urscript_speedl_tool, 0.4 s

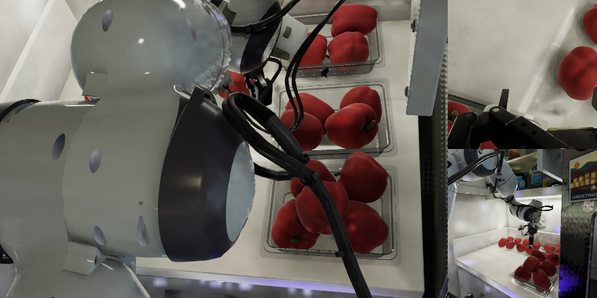R -110 734 659, -21 96 17, -34 -24 91, 87. Camera 848, -17 80 57, 98 21 0

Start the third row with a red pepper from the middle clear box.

speedl(in_tool([-0.062, -0.111, -0.064, 0.03, -0.19, 0.65]), a=5)
rq_move(0)
